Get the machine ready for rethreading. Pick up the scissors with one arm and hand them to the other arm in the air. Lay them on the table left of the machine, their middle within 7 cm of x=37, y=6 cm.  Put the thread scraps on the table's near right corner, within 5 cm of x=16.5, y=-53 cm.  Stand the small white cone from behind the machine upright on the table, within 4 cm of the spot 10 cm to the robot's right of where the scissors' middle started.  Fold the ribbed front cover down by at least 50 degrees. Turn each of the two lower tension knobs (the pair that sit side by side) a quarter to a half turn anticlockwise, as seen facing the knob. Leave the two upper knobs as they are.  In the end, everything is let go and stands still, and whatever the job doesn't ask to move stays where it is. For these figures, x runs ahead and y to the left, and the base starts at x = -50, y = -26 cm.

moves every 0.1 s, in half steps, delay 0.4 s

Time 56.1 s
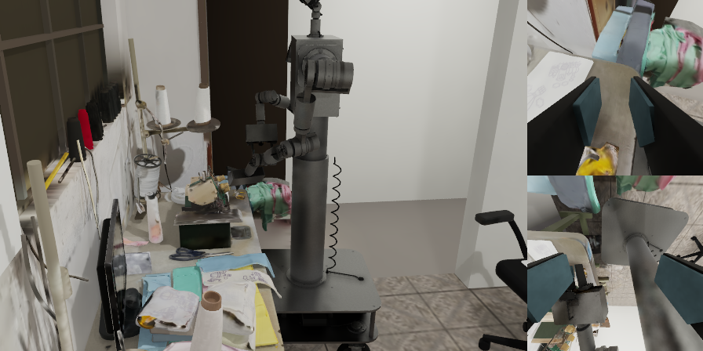C520 R499674791505594466599500515081e541625855 L472701760472568568593501537027e525625662 E500547

L521482416492500496500e545526438
L523498414492500496500e558524448
L519502436496498496500
L512504458
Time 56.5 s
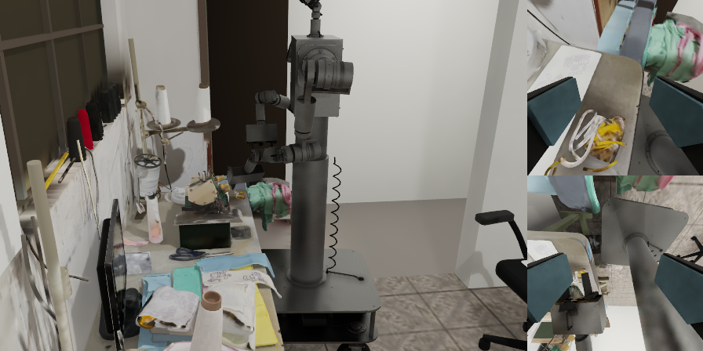C520 R499674791505594466599500515081e541625855 L473695749474573563593501538069e527628652 E500547

L506502480
L504500494e514502504
Le512500510
hold
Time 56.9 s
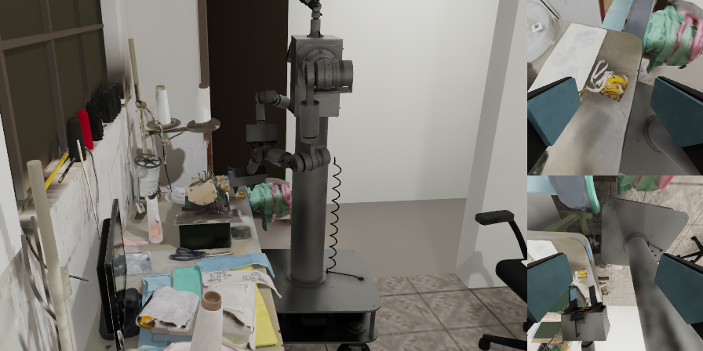C520 R499674791505594466599500515081e541625855 L477695736475575561593500538069e533632643 E500547

hold
hold
L494504506502512500500
L490510514504526500500
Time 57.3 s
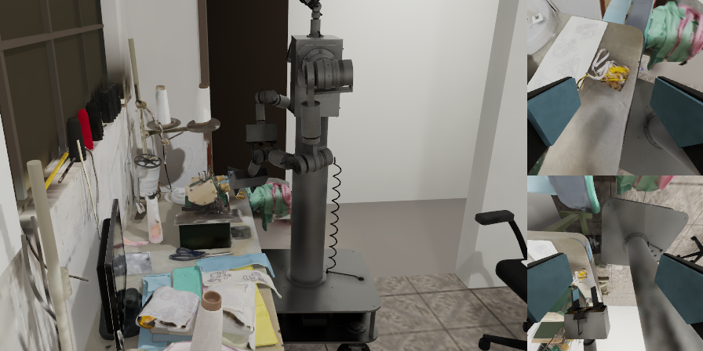C520 R499674791505594466599500515081e541625855 L477696734475576560593500538069e533632641 E500547

L480516518506540504500
L478522522508548504500e392454515
L476522518504534504500e434464541
L482514526504516502500
L494516524502508500500
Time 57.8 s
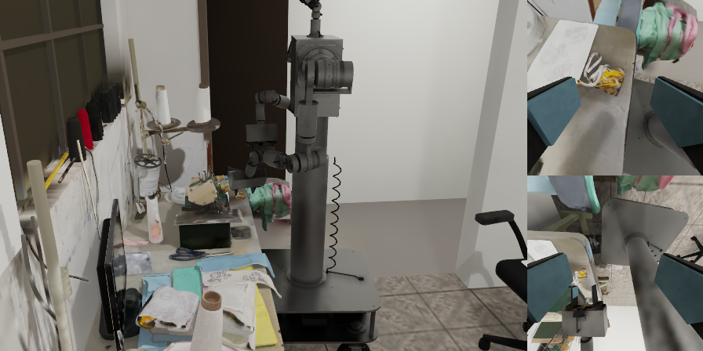C520 R499674791505594466599500515081e541625855 L478699738488573567598498520069e525629641 E500547

L496518520
L500500500500500500500
L500500500500500500500 B500500500
L492516500
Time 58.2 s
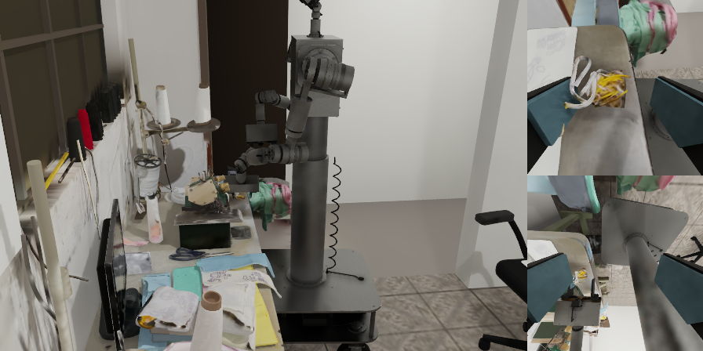C520 R499674791505594466599500515081e541625855 L476701741498572570600500503069e513623645 E500547

L496506502
L484488500
L492490496e504504494
L498496498
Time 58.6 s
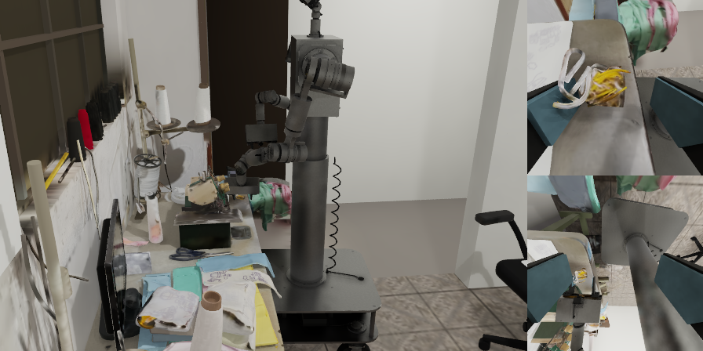C520 R499674791505594466599500515081e541625855 L476704742498572570600500502069e512623646 E500547

hold
hold
hold
L498500502500490500500
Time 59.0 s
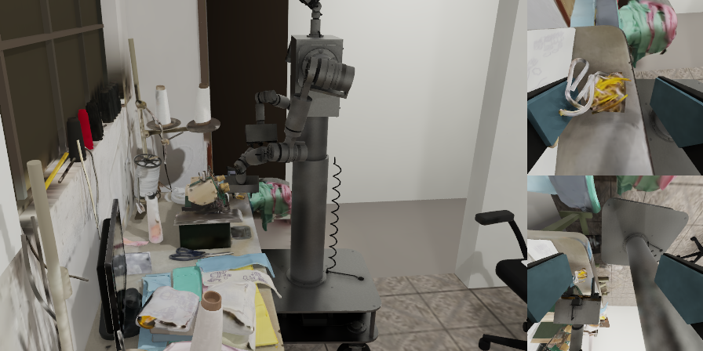C520 R499674791505594466599500515081e540625855 L476704741499572570600499502069e512623646 E500547

L498500504500480500500
L500502508500478500500
L498504510502478500500e566522527
L496508512500482500500e552514535
L496510520500484498500
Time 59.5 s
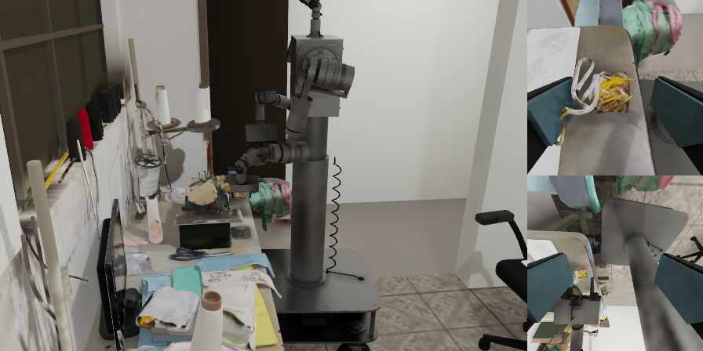C520 R499674791505594466599500515081e540625855 L474704741494572569600500508069e515624647 E500547

L498506512500492498500
L500500504
hold
hold
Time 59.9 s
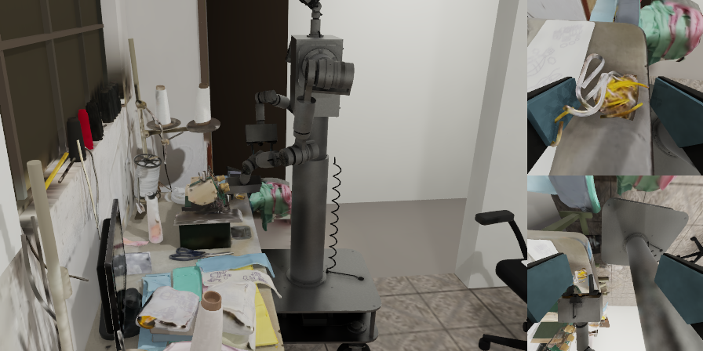C520 R499674791505594466599500515081e540625855 L472705743483572567597501524069e524628651 E500547

L506504502500500500495
L510510504500500500495
L508506502500500500494
L502500500500500500494
L500500500500500500494
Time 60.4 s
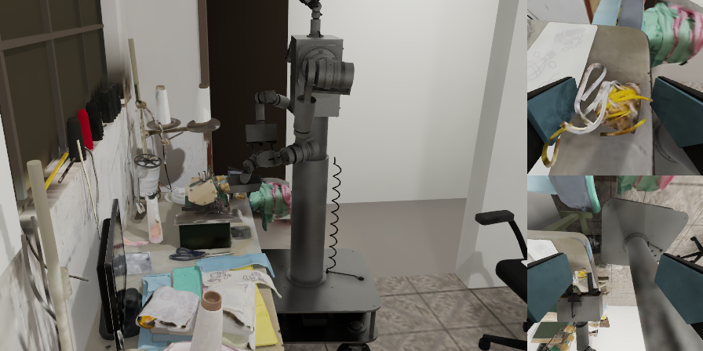C520 R499674791505594466599500515081e540625855 L472706744482572567597501525067e525627653 E500547

L500500500500500500494
L500498500500500500494
L500500500500500500494
L500500500500500500494
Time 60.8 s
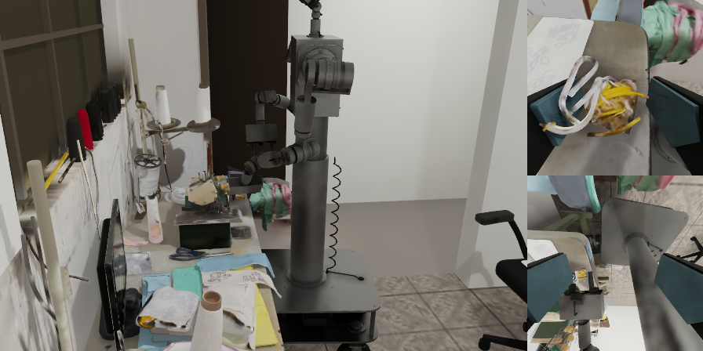C520 R499674791505594466599500515081e540625855 L473707744482572567597500525060e525627653 E500547

L500498500500500500494
L500498500500500500494
L500500500500500500494
L500500500500500500494
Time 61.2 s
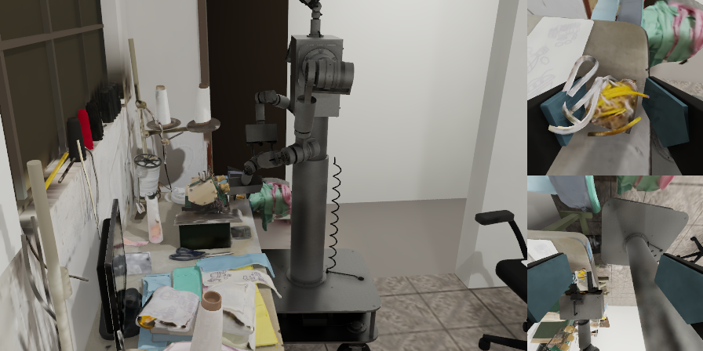C520 R499674791505594466599500515081e540625855 L473707744482572567597500525052e525627653 E500547

L500500500500500500494
L500498500500500500494
L500498500500500500494
L500500500500500500494
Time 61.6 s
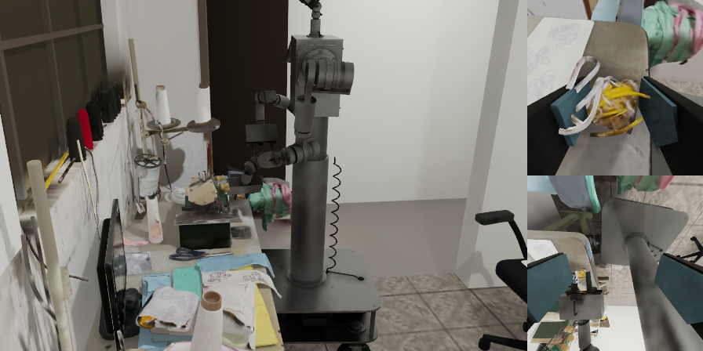C520 R499674791505594466599500515081e540625855 L473707744482572567597500525042e525627653 E500547

L500500500500500500494
L500500500500500500494
L500500500500500500495
L500484510500500500495
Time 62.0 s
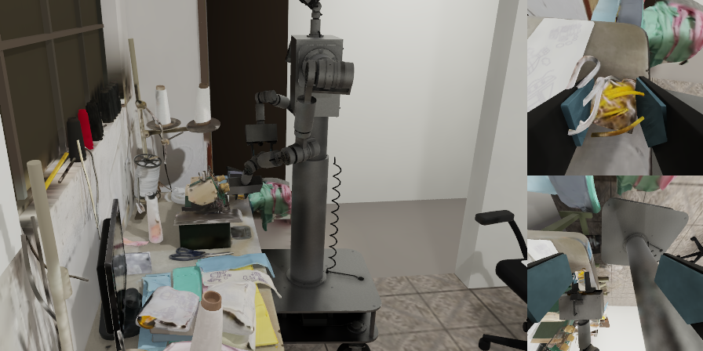C520 R499674791505594466599500515081e540625855 L473707744482572567597500525035e525627653 E500547

L498470522502500500507
L495478546502496502500
L493492562500492502500
L495494570502492498500
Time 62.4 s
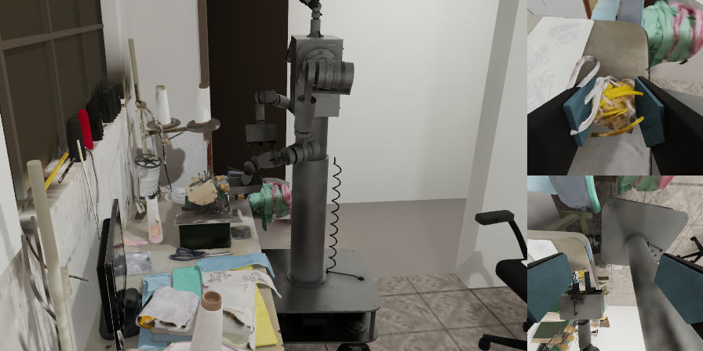C520 R499674791505594466599500515081e540625855 L473705745482572567597501525034e525627655 E500547

L495496570502492498500e425454537
L491504548500496502500
L494514534e474522510
R496504498 L496522522
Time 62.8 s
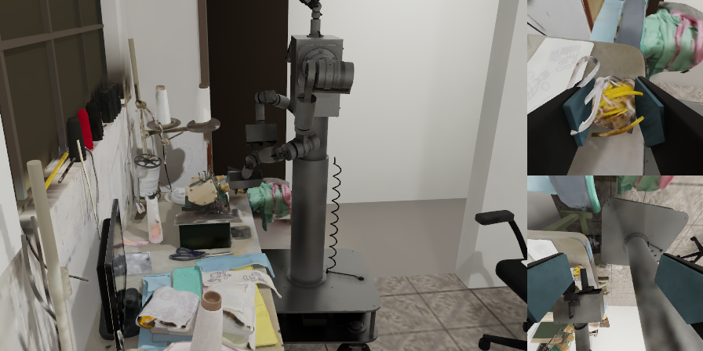C520 R499674791505594466599500515081e540625855 L473703755480571567596500529034e525625662 E500547

L498524516
R500496500 L500514508
R500490502 L500506504
R502484502
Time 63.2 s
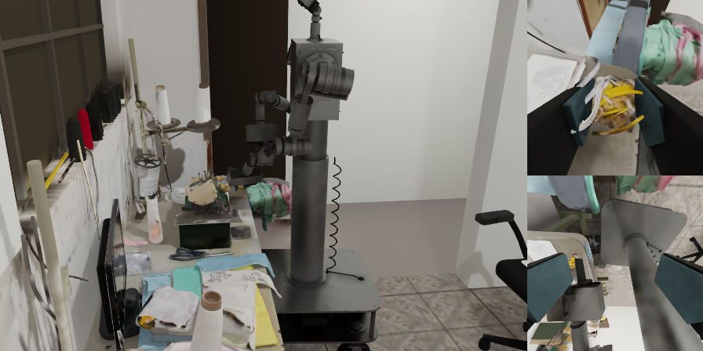C520 R499675791506594466599500515081e539630855 L472704765477570567595500532034e516624666 E500547

R502484502
R500490502
R500494500
hold
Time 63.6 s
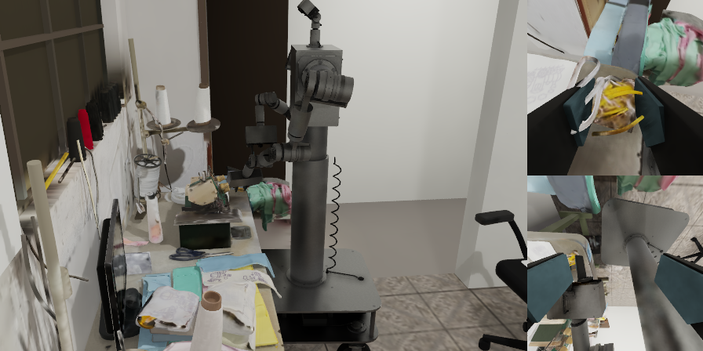C520 R499676791506594466599500516081e537634855 L471706766477570567595500532034e516629666 E500547

hold
hold
hold
L500502500500498500526
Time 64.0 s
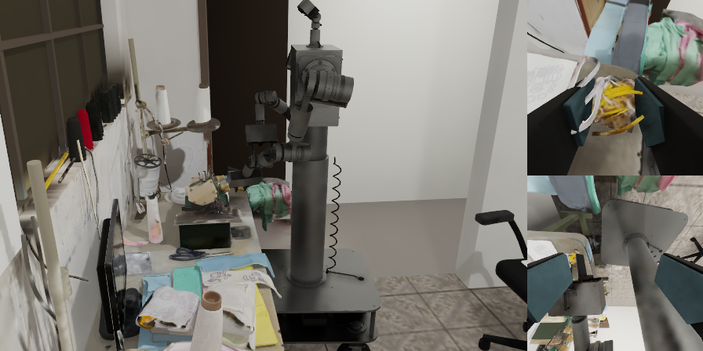C520 R499675791505594466599500515081e536634855 L471706766477570567595500532034e516629666 E500547

L500502500500498500526
L500502500500500500513
hold
hold
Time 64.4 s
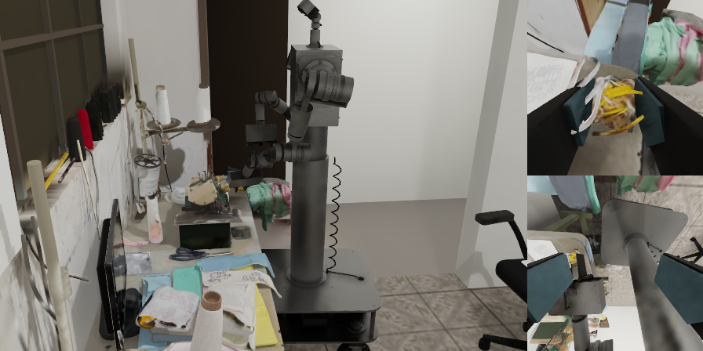C520 R499674791505594466599500515081e536634855 L471706766477570567595500533046e516629666 E500547

hold
L502488492
L506476484
L510462474
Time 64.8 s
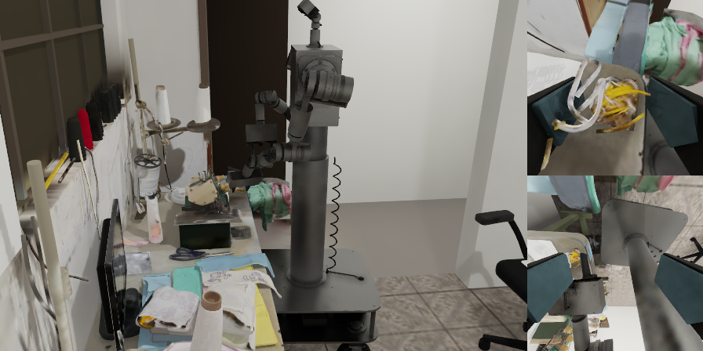C520 R499674791505594466599500515081e536634855 L471706766477571567595500532060e516629665 E500547

L512448468e533532456
L510456472e534526470
L508470480
L504486490
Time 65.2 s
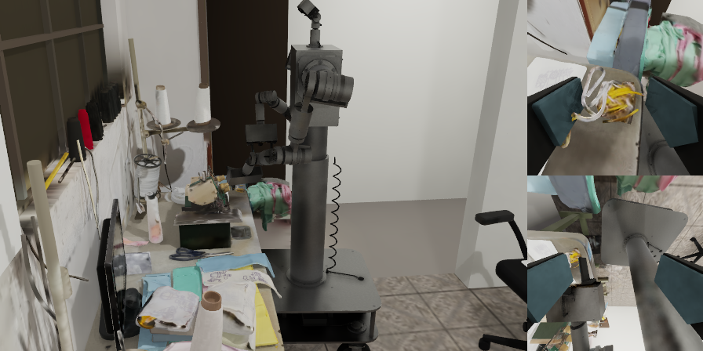C520 R499674791505594466599500515081e536634855 L472700763477570567595500533060e518632661 E500547

hold
hold
hold
L502498478496498504500
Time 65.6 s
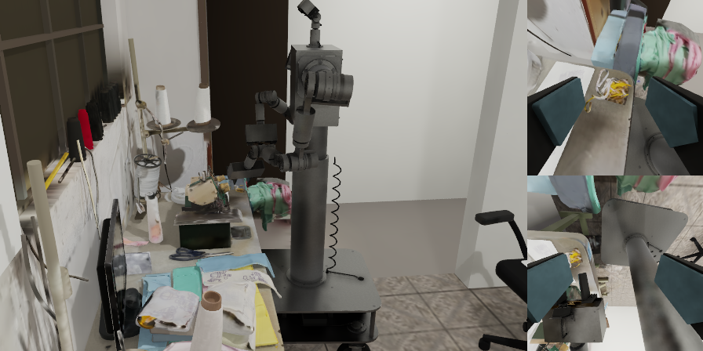C520 R499674791505594466599500515081e536634855 L473693759476570567595501533060e523636655 E500547

L507494456494498506500
L515488422492498508500
L517482396490496512500e579534439
L521482386490496514500e597532441
L525480384490494514500
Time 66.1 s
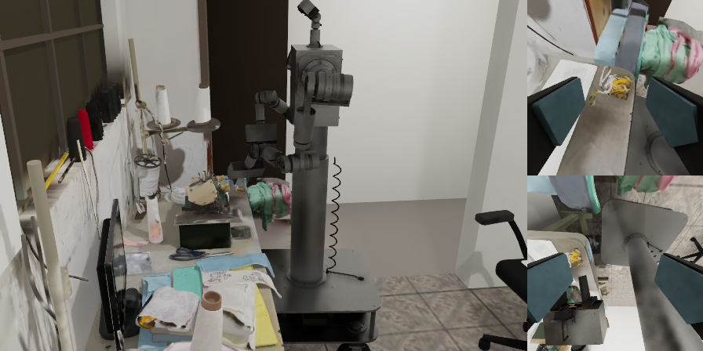C520 R499674791505594466599500515081e536634855 L474692754474571566594503533060e527638651 E500547

L523482380484496516500
L519482380480496518500
L515482380472494526500e600504473
L513484380464494530500e618500495
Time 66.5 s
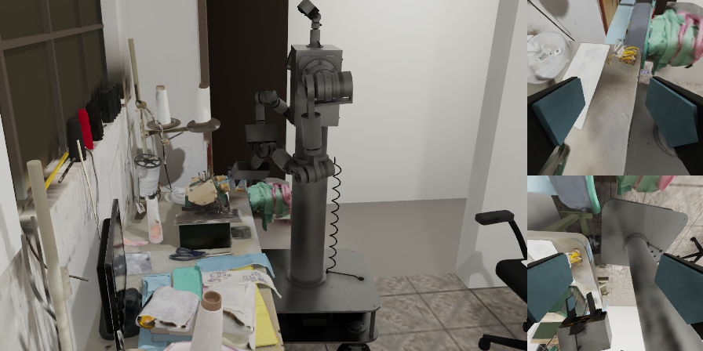C520 R499674791505594466599500515081e536634855 L477687731465573559592516536060e540643638 E500547

L513486380456490532500
L507486378448490539500
L497490384446488539500e590484507
L485494386444484539500e582482521
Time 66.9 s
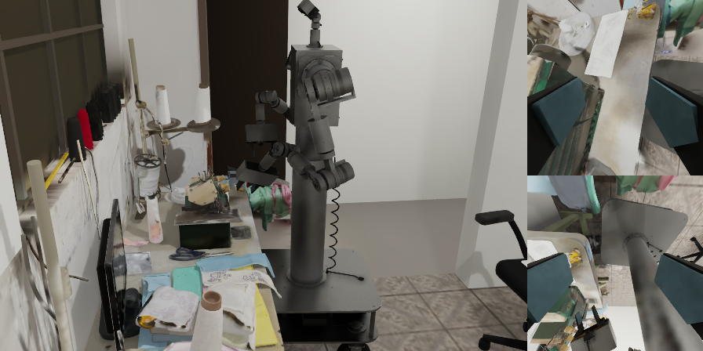C520 R499674791505594466599500515081e536634855 L481683705449575541585540533060e557643628 E500547

L477502416454484530500
L467508444464486520500
L476504472482492510500e500502526
L492502494e510498516
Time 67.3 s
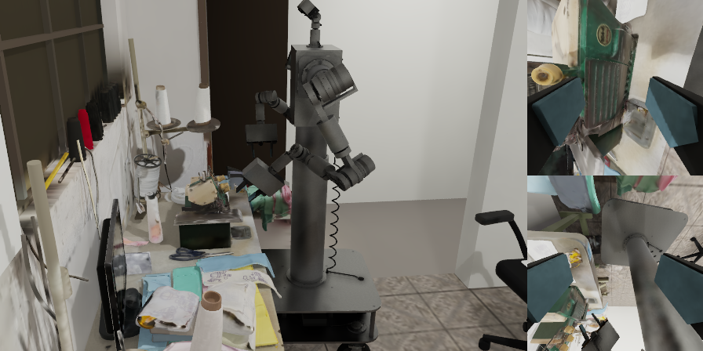C520 R499674791505594466599500515081e536634855 L478679678424564504564575516060e572641629 E500547

hold
hold
hold
hold
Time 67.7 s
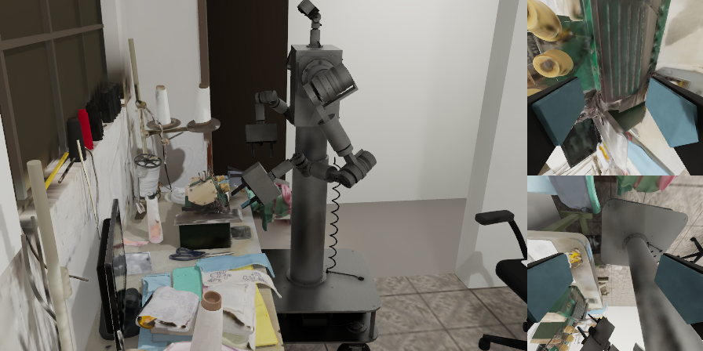C520 R499674791505594466599500515081e536634855 L474681671419557489557582507060e575641632 E500547

L488514500
L476528500
L472528498
L472524496e486504510
L482518498e496502510
L496516498
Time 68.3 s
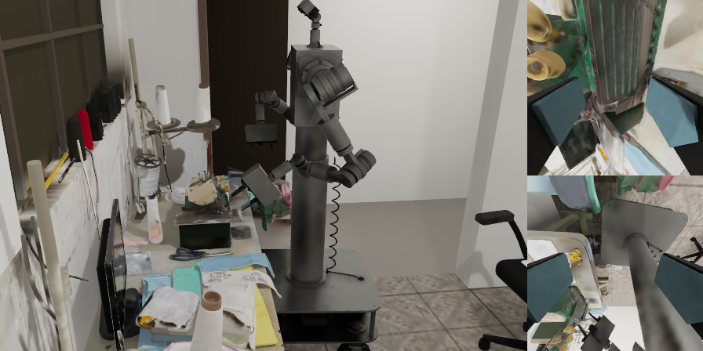C520 R499674791505594466599500515081e536634855 L472684671419558489557582507060e575641633 E500547

L502514500
L502514500
L508510500
L512508500
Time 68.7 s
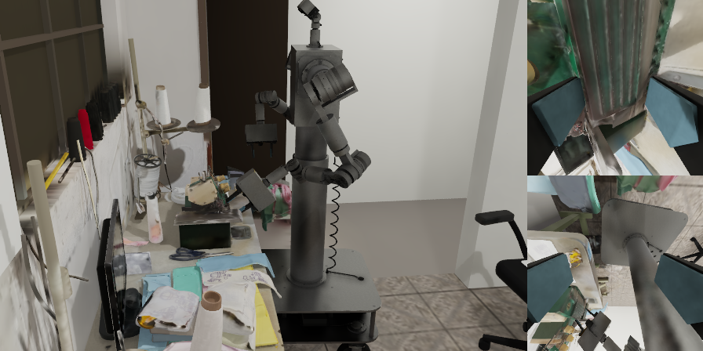C520 R499674791505594466599500515081e536634855 L469687671419557489556582508060e572642634 E500547

L518504502
L526502504
L530504504
L528504502
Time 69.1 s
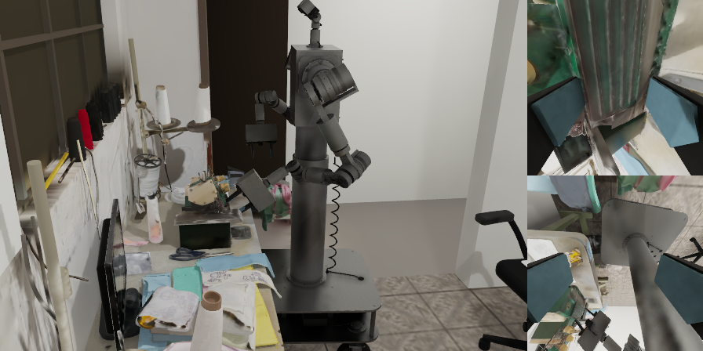C520 R498674791506594466599500516081e535634854 L469687671418556489555583509060e573641634 E500547

L528506504
L528506504
L512488502e522494510
L494470500e516496516
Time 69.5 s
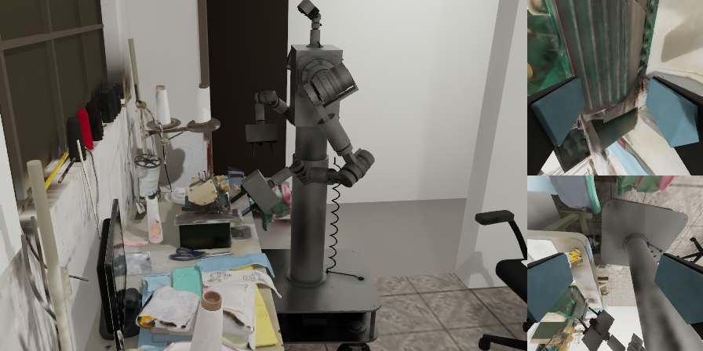C520 R498674791505594466599500516081e536634854 L475689671419557489557582508060e577640634 E500547

L480486498
L474508496
L488514498
L504514500
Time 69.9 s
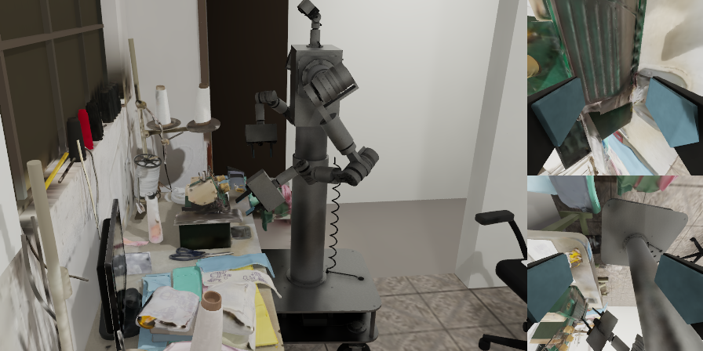C520 R499674791505594466599500516081e536634854 L477686672419557489557582507060e579640634 E500547

L520516502
L530516504
L536520505
L538522505
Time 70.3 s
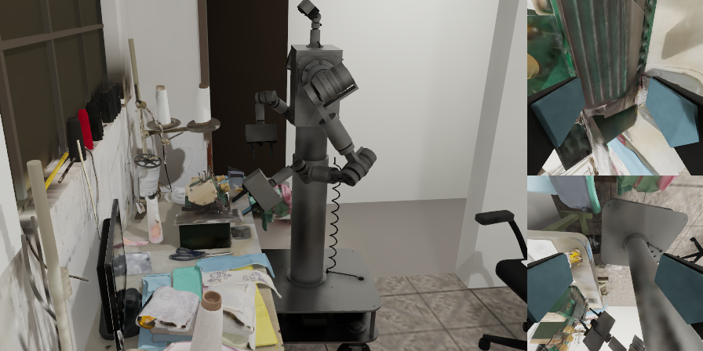C520 R499674791505594466599500516081e536634854 L475688671419557489557582507060e579640635 E500547

L534520504
L530520504
L526518504
L524518504
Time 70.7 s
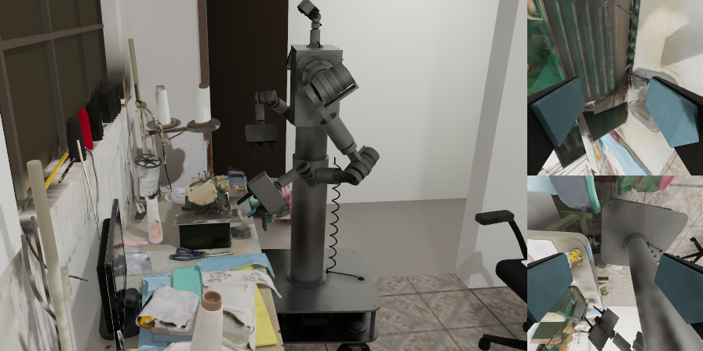C520 R499674791505594466599500516081e536634854 L482692672419557489556582508060e581639634 E500547

L520516502
L516512502
L508506502e510498506
Le508498506
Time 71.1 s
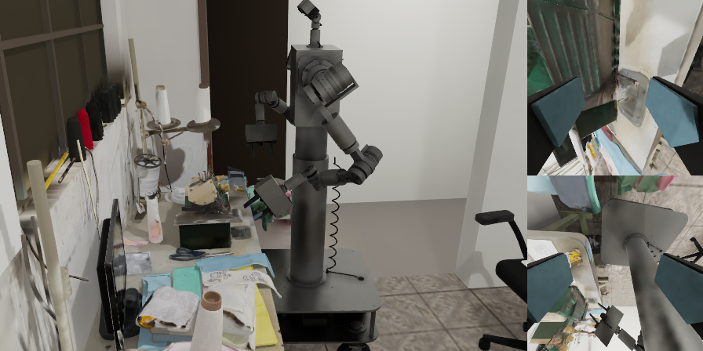C520 R499674791505594466599500516081e536634854 L487695673419557489557582508060e584638633 E500547

hold
hold
hold
L474464496
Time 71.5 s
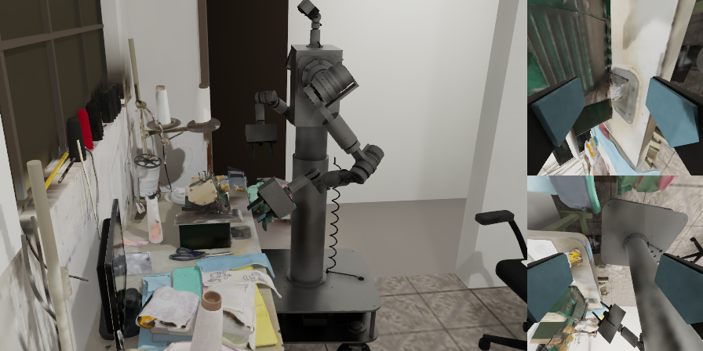C520 R499674791505594466599500516081e536634854 L489697673419557489557582507060e585637633 E500547

L448426493
L428430491
L414446489
L432480491
L454512493
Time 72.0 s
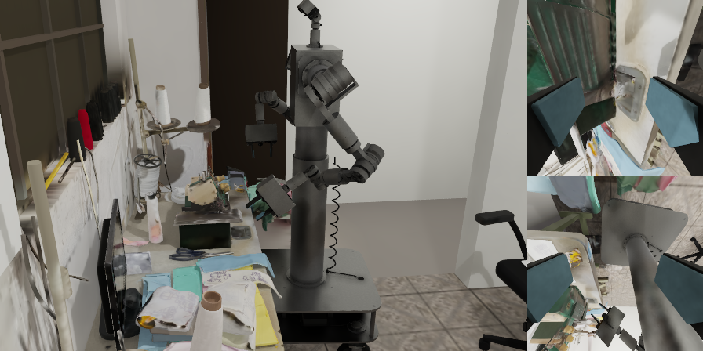C520 R499674791505594466599500516081e536634854 L486692672419558489557582507060e585637634 E500547

L472522496
L482516496
L492514498e482506488
L498514500e484506486
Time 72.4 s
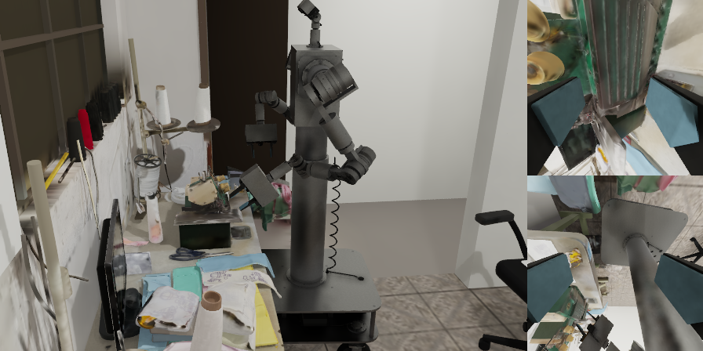C520 R499674791505594466599500516081e536634854 L471685671419558489557582508060e578640638 E500547

L500512502
L502512500
L502510500
L502506500
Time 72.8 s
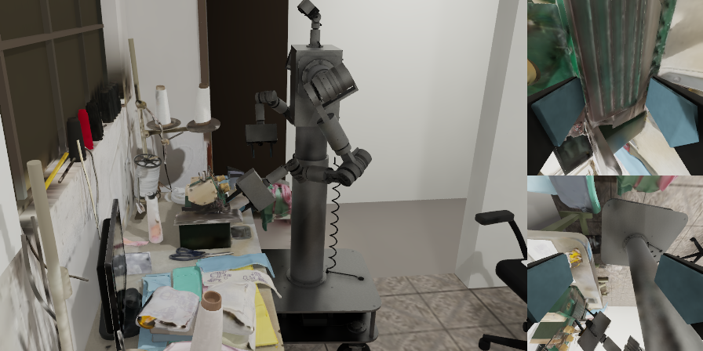C520 R499674791505594466599500516081e536634854 L468687671419557489556582509060e574641636 E500547

L502506500
L502506500
L502504498
L502504498
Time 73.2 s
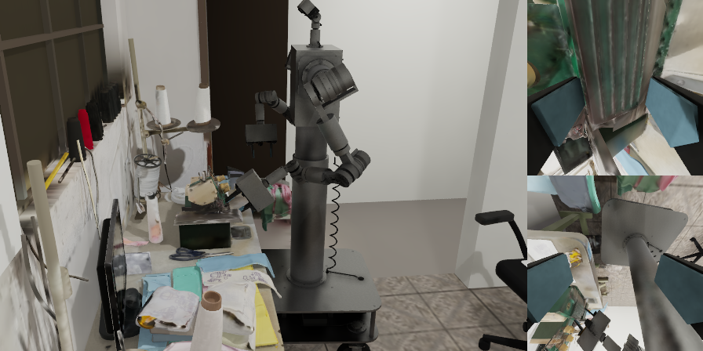C520 R498674791506594466599500516081e535634854 L468687671418556489555583509060e573641636 E500547

L502506500
L502506500 B500500494
L502504500 B500500493
L502504500
L502506500
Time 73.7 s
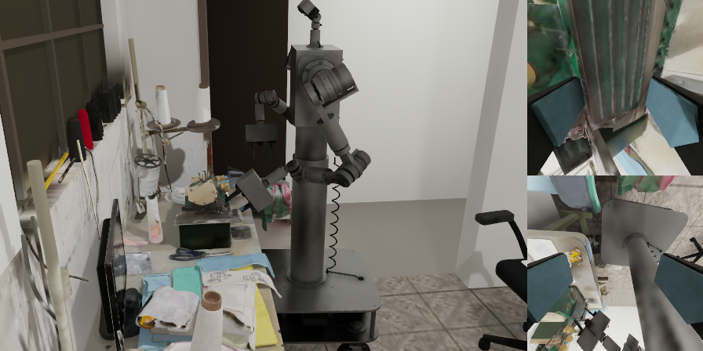C520 R498674791506594466599500516081e535634854 L468687671418556489555583509060e573641636 E500547

L502506500
L502504500
L504498500
L504492500
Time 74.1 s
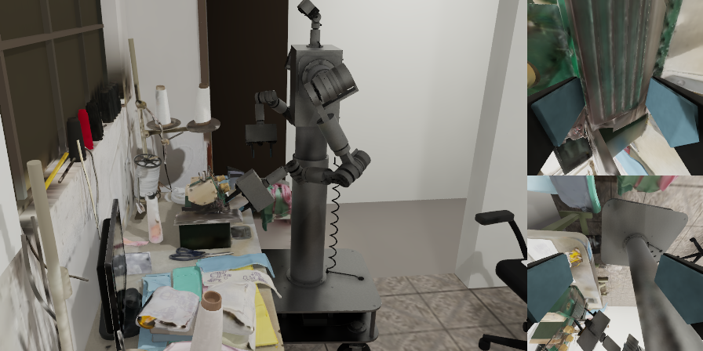C520 R498674791506594466599500516081e535634854 L468687671418556489555583509060e573641636 E500547

L506492500
L508494500
L506504500
L502512500
L500512500
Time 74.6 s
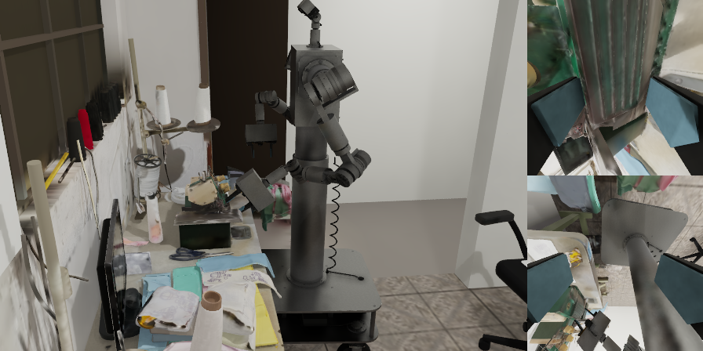C520 R498674791505594466599500516081e535634854 L468687671419557489556582508060e574641636 E500547

L500512500
L506508500
L510504500
L514504502
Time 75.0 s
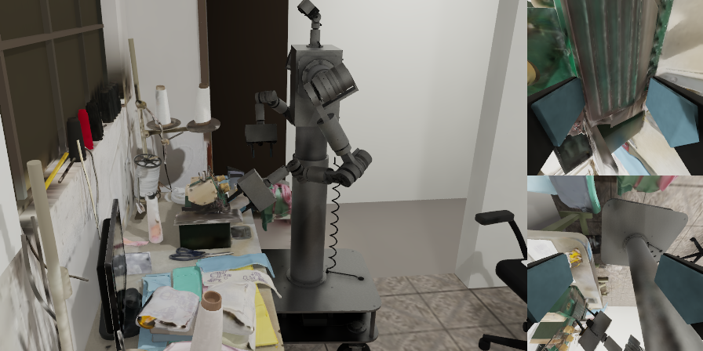C520 R498674791505594466599500516081e536634854 L469688671418557489556582508060e574641636 E500547

L520504502
L512502502
L504502502
hold
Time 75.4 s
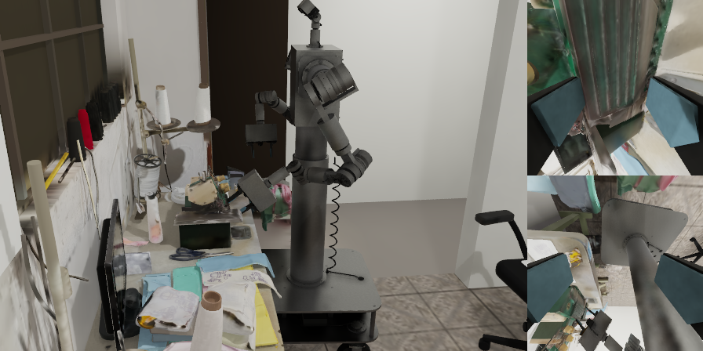C520 R498674791506594466599500516081e535634854 L471689671419557489556582508060e575641635 E500547

hold
L500492500500500508500
L498484500498500516500
L492488498498500520500
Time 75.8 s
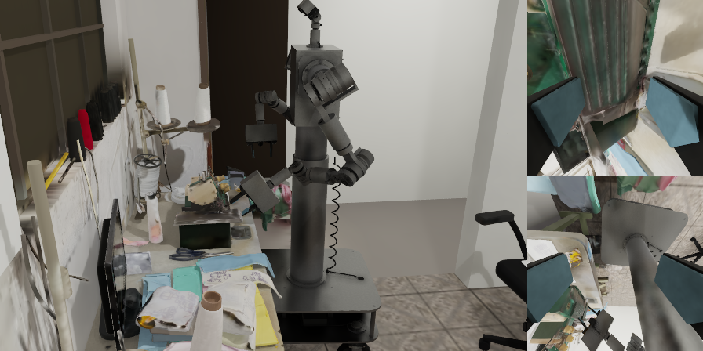C520 R498674791505594466599500516081e536634854 L473689671419557489557582508060e576641635 E500547

L482492498498500522500
L476500496496500520500
L472506496496500518500
L484512498498500510500
L496516500
